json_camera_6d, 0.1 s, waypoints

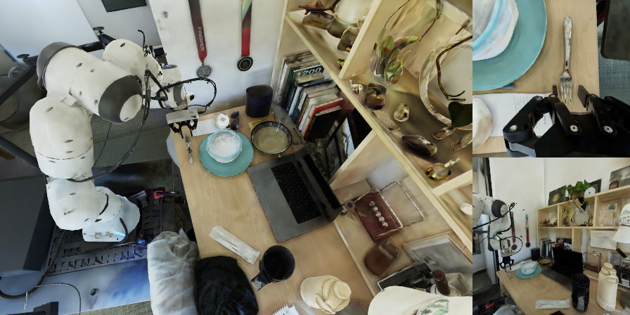R -247 -113 1124, 7 72 69, -97 21 -13, 42. Camera 954, 0 -50 -86
{"arm": {"position": [-0.247, -0.113, 1.124], "rotation": [0.237, 0.660, -0.713, -0.969, 0.212, -0.126], "gripper": 0.042}}

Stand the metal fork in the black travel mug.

{"arm": {"position": [-0.252, -0.108, 1.141], "rotation": [0.229, 0.686, -0.691, -0.972, 0.203, -0.120], "gripper": 0.042}}
